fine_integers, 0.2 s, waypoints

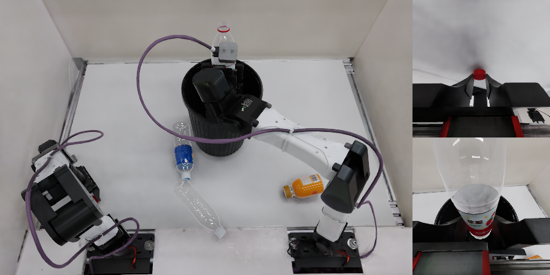R 393 -7 308, 96 -11 -24, -10 -99 6, 53. L 139 415 19, 0 -2 -100, 63 -78 2, 30. Camera -160 38 944, 50 1 -87, 0 -100 -1
39265,-746,30786,23938,-645,18617,5257,13932,41451,1923,29445,10428,-52,3014

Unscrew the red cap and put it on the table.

39835,-552,28481,24339,-769,18064,1200,13577,41515,1558,29594,10503,-183,0
